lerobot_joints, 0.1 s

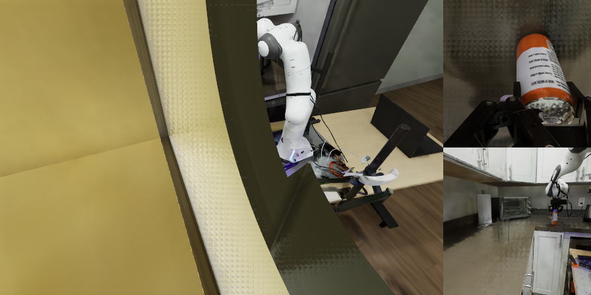R joints -42 19 -24 -117 6 152 14, 271 -610 296, 4 -31 -95, 99 16 -1, 52. Camera 581 812 1088, -15 -69 -71, -98 21 0
{"j1.pos": -41.7, "j2.pos": 19.5, "j3.pos": -23.8, "j4.pos": -117.4, "j5.pos": 5.8, "j6.pos": 152.2, "j7.pos": 13.8, "grip.pos": 59}

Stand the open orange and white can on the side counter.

{"j1.pos": -42.1, "j2.pos": 21.0, "j3.pos": -23.1, "j4.pos": -116.5, "j5.pos": 6.1, "j6.pos": 152.5, "j7.pos": 15.5, "grip.pos": 13}
